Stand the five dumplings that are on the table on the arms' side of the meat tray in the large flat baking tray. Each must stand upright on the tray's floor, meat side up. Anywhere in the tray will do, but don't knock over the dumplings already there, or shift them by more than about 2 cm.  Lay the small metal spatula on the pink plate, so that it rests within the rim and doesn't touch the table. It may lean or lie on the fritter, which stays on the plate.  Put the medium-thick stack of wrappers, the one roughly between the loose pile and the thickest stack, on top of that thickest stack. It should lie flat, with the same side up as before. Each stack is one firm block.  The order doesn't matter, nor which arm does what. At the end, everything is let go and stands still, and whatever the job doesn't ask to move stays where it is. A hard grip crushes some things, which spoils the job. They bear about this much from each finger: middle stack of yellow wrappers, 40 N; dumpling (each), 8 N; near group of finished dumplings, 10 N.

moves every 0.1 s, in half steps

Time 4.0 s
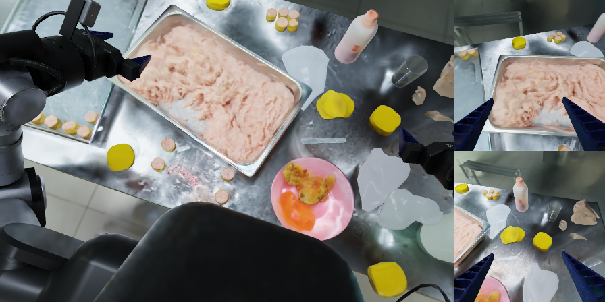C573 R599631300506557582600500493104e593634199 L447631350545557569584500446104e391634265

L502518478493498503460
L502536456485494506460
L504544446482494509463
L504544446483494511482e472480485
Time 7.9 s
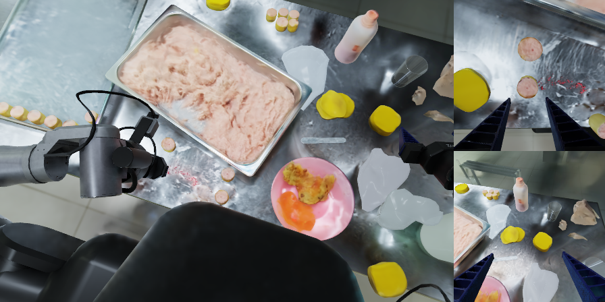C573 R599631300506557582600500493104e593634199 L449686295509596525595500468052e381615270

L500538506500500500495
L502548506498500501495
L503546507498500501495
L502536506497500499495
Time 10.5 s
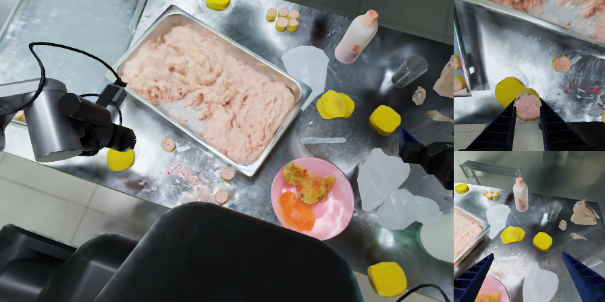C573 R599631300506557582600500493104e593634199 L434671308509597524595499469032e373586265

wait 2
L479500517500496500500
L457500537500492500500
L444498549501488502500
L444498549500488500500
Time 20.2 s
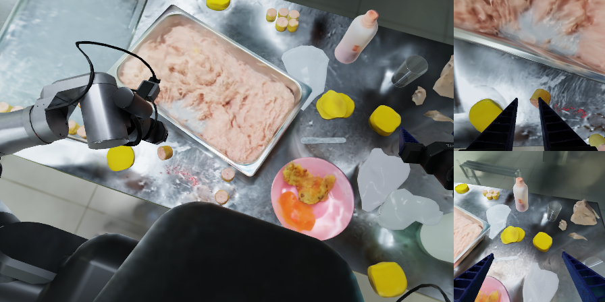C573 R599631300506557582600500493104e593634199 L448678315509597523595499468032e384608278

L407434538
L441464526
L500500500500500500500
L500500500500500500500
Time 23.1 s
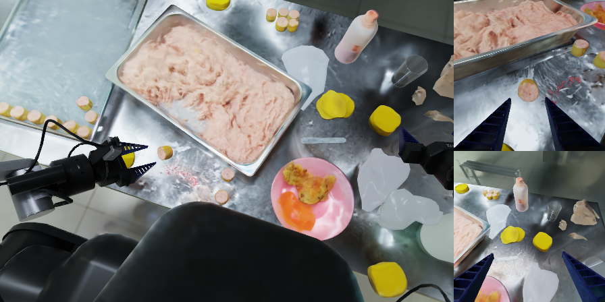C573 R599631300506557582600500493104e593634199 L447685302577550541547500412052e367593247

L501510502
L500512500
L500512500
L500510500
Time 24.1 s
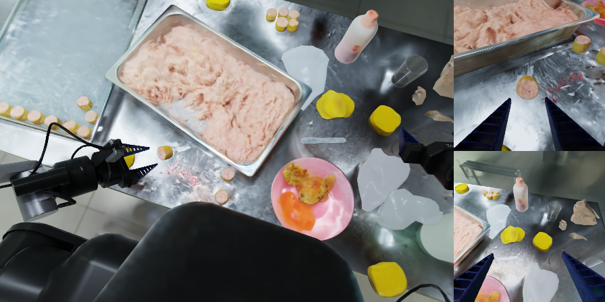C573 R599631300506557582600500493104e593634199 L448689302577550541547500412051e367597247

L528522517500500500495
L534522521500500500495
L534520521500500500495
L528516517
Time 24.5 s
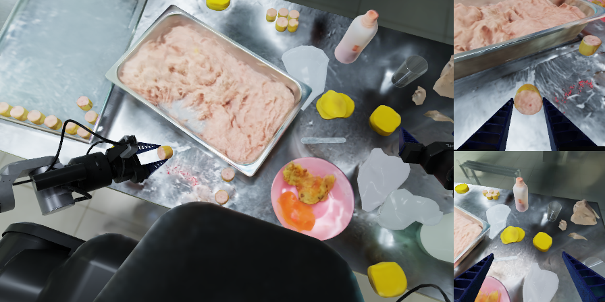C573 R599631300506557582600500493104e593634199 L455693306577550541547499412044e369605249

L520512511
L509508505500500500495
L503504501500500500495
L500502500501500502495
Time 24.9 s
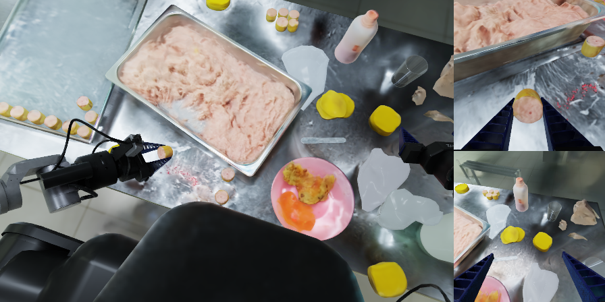C573 R599631300506557582600500493104e593634199 L456694307577550541547500412039e369607250

L500500500501500502495
L500498500500500500495
L500500500500500500495
L500500500500500500495
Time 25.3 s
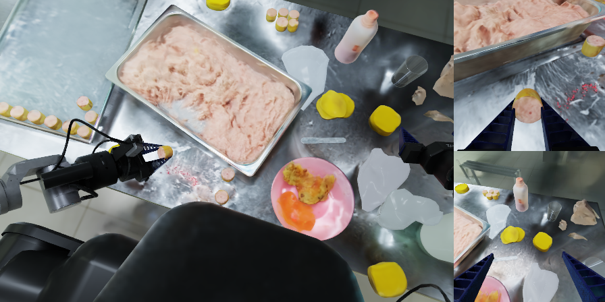C573 R599631300506557582600500493104e593634199 L457694307576550541547500412034e369607250

hold
hold
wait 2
L500462500
L500424500
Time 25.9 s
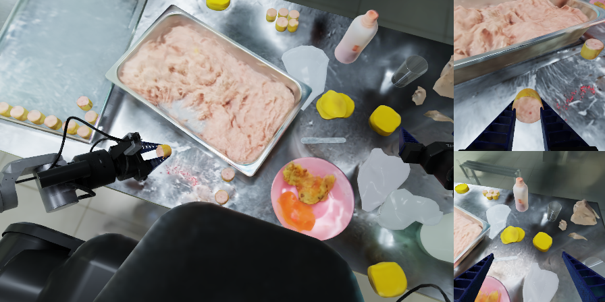C573 R599631300506557582600500493104e593634199 L456689307576550541548500412033e369603250

L479412511
L454420519
L467456514
L494490500
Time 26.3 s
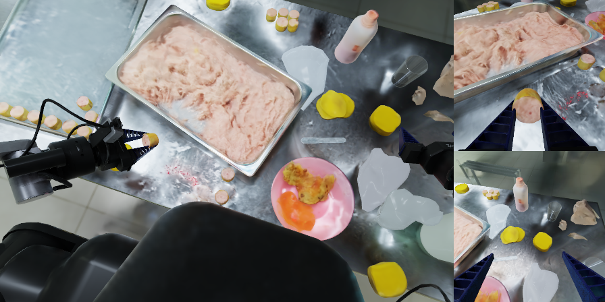C573 R599631300506557582600500493104e593634199 L450677310576550541547500412033e368587252

L500500496
hold
hold
hold
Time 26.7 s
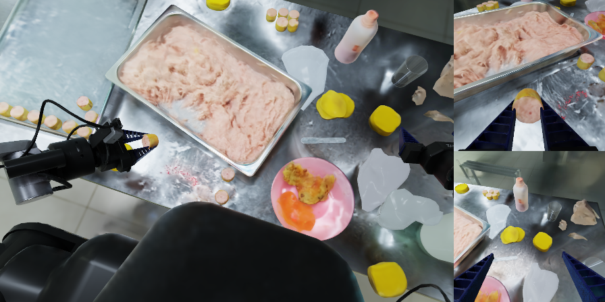C573 R599631300506557582600500493104e593634199 L450677310576550541547500412033e368587252

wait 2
L480500519491488504500
L458500539481476508500
L449500544480472510500
L450500542481472512500
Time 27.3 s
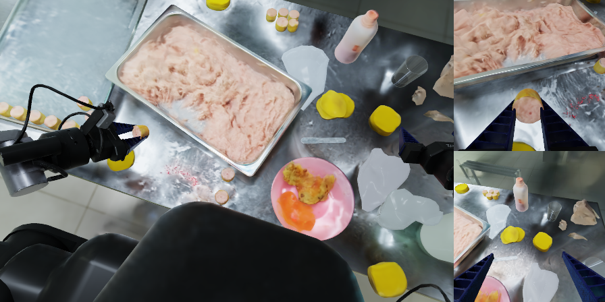C573 R599631300506557582600500493104e593634199 L442677317566559546562492422033e369582253

L450500542480472510500
L451500544482472509500
L445502546481472512500
L445500546481472512500
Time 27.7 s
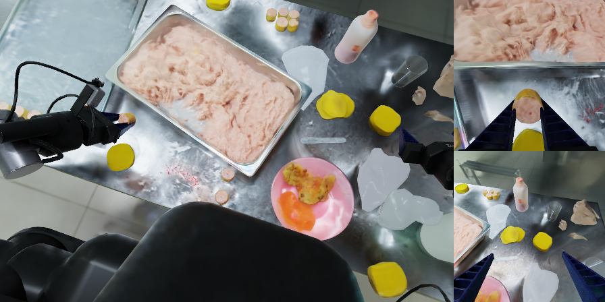C573 R599631300506557582600500493104e593634199 L432677326551570549578486439033e371576257

L447502545481472512500
L445504544480472510500
L445502546480472510500
L444504549480472510500
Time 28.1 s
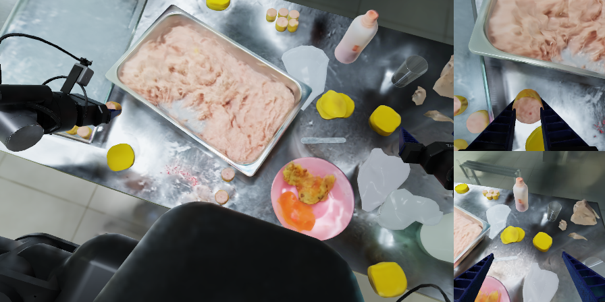C573 R599631300506557582600500493104e593634199 L421678335535581547590484459033e374572263

L449502549483472511500
L447502550483472511500
L449504549481472512500
L445506550481472512500
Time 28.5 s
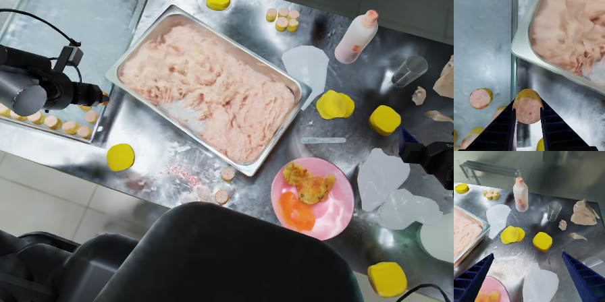C573 R599631300506557582600500493104e593634199 L410679344520590540597487482033e380571272

L447510550482472509500
L443514547481470512500
L445520544481470512500
L447524545481472512500
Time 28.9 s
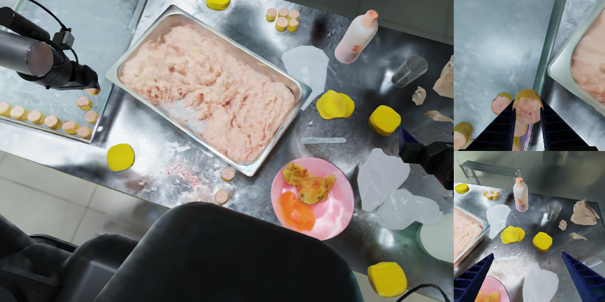C573 R599631300506557582600500493104e593634199 L401683353506596529600492504033e391573285

L449536538481472512500
L454542536481470512500
L463544526489482509500
L474542521500496504500
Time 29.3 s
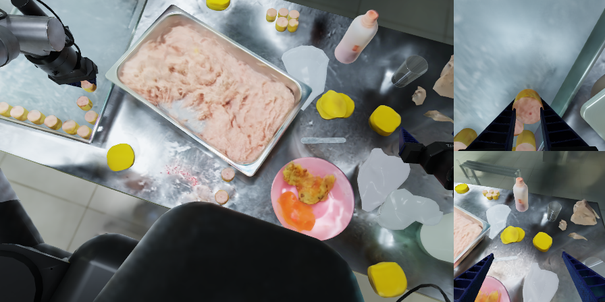C573 R599631300506557582600500493104e593634199 L394692359497598519598499520033e401583295

L483534507
L493524503
L497510503500500500520
L496504502500500500520
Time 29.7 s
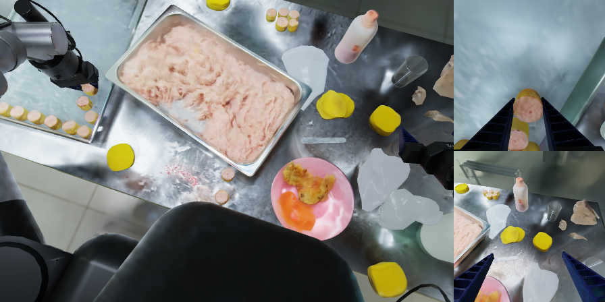C573 R599631300506557582600500493104e593634199 L392696359496598519598500520046e402588296

L498500501500500500512
hold
hold
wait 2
L500460500
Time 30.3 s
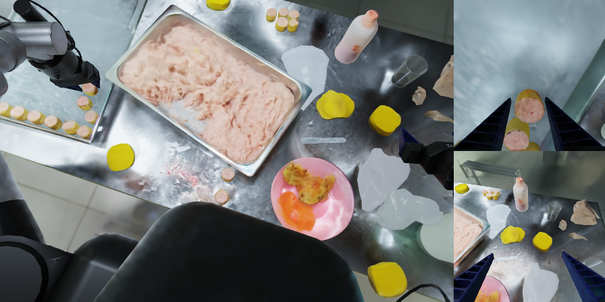C573 R599631300506557582600500493104e593634199 L392695359496598518598500520052e401586295

L500420500
L524404479
L549412450
L569428431
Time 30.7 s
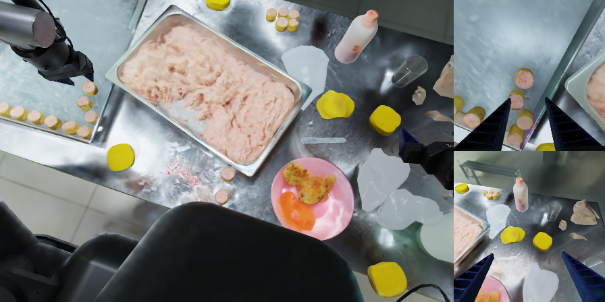C573 R599631300506557582600500493104e593634199 L397677353495598519598501521052e396571289

L575438424
L550466452
L520490485
L497500497
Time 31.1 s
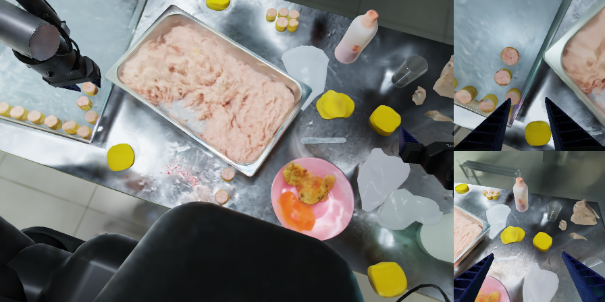C573 R599631300506557582600500493104e593634199 L405671346497598519598500520052e392564283

hold
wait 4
L517500482500516500500
L534500462502532499500
L546502453501538497500
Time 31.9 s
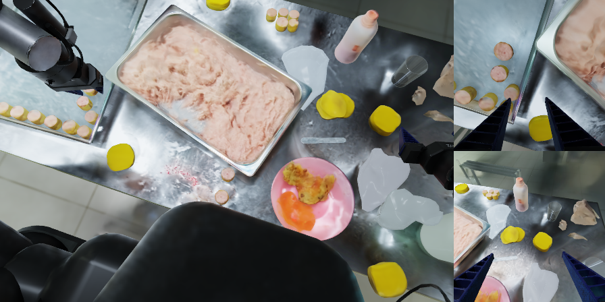C573 R599631300506557582600500493104e593634199 L409671341499598520600500505052e389564280

L548502453500538496500
L547502455501538497500
L547502455501538497500
L546502453499538498500
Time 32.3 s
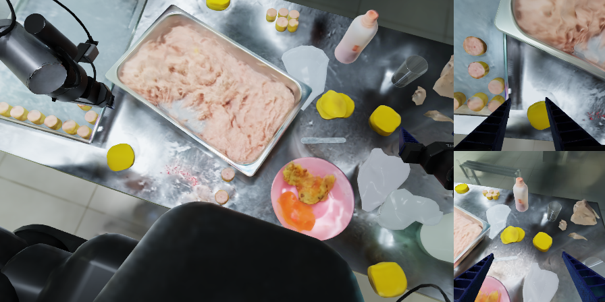C573 R599631300506557582600500493104e593634199 L418671331506598519597499477052e385564275

L544502454499538498500
L544502454501538497500
L543504452501538497500
L543504452499538498500
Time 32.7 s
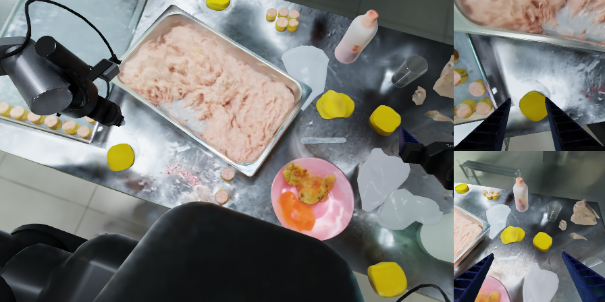C573 R599631300506557582600500493104e593634199 L426672322512598517587498451052e382565273

L544504454499538498500
L544504454501538497500
L543504452501538497500
L543504452501538497500
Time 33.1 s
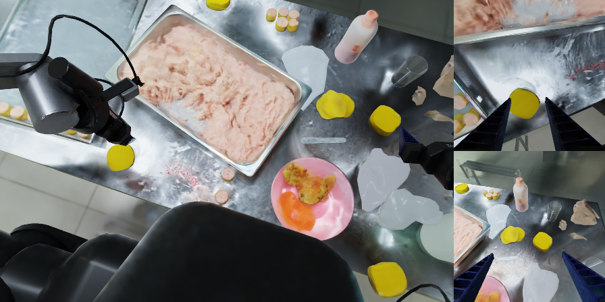C573 R599631300506557582600500493104e593634199 L435673312518598514570497428052e382565272

L542504455502538499500
L544506454500538500500
L543506452499538498500
L541506451499538498500e515494516
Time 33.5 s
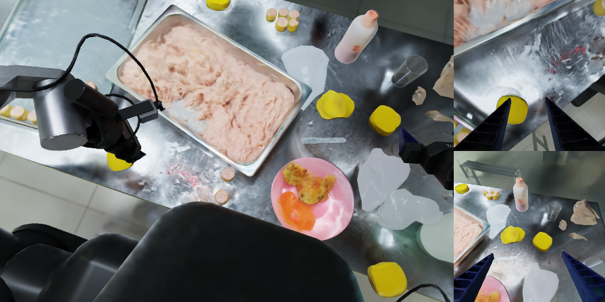C573 R599631300506557582600500493104e593634199 L444674303521597509547498412052e385563275

L541506451500538500500
L543506452502540499500
L543508452501540497500
L541508451499538498500
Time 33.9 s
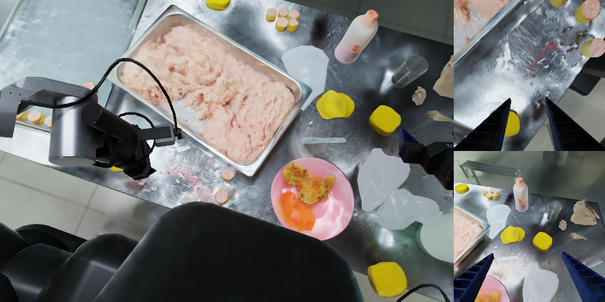C573 R599631300506557582600500493104e593634199 L452675293524597503521498402052e391561280

L541508451499538498500
L541510451499540498500
L541510451500540500500
L541510451500538500500
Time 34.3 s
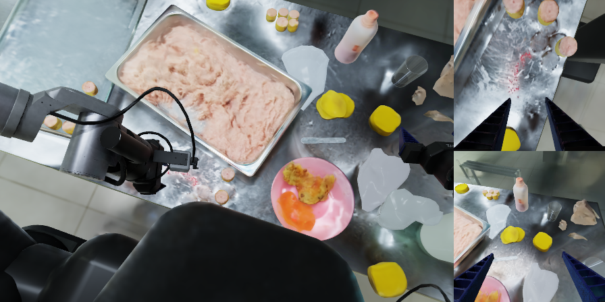C573 R599631300506557582600500493104e593634199 L461677284524597497492499400052e401559287

L541512451499538498500
L541514451499538498500
L541514451499538498500
L524508469499522498500
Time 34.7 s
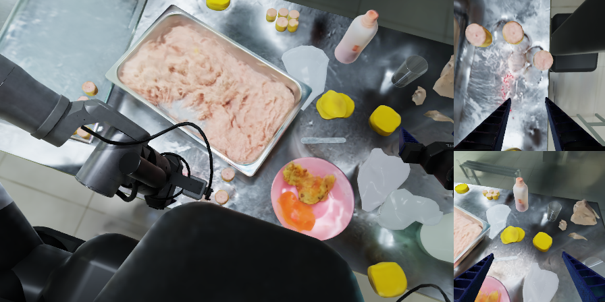C573 R599631300506557582600500493104e593634199 L468679275524597491467500406052e413560294

L520508475500518500500
L523510471500524500500
L525510471499524498500
L515508483499514498500
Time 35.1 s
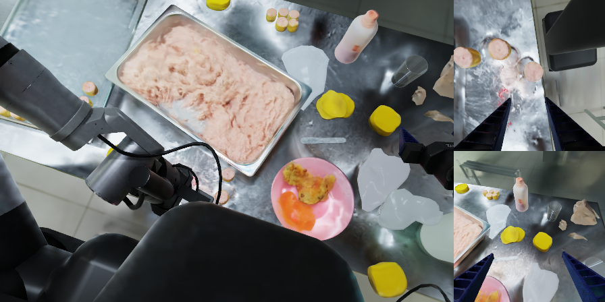C573 R599631300506557582600500493104e593634199 L472681270523597488453500412052e420562296

L513510488
L511512489
L510512487
L509510490
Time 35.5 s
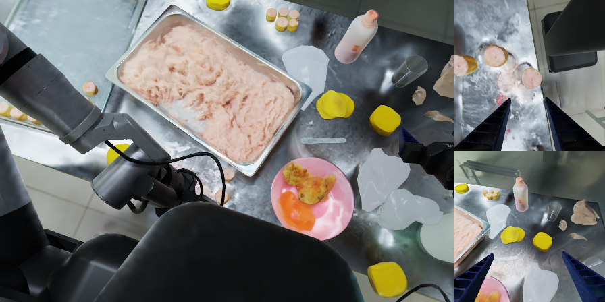C573 R599631300506557582600500493104e593634199 L474683268523597488452500412052e423565298

L507508491
L506508493
L506508493
L506508493
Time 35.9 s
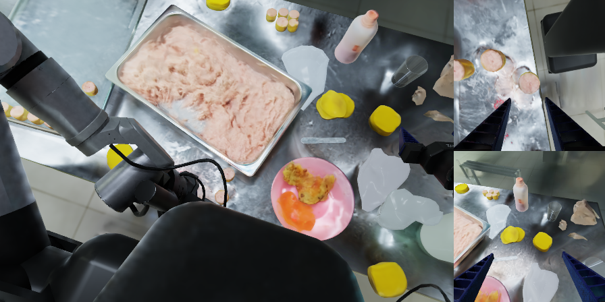C573 R599631300506557582600500493104e593634199 L476685267523597488452500412052e424567299

L505506496
L504504498
hold
hold
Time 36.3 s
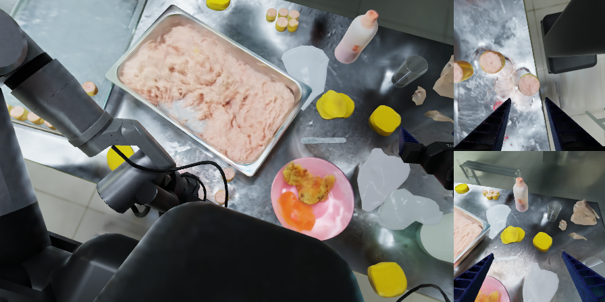C573 R599631300506557582600500493104e593634199 L476685266523597487452500412052e425569300

hold
L505520496500500500495
L510538492500500500495
L508544488498498501495
L510544492498498501495
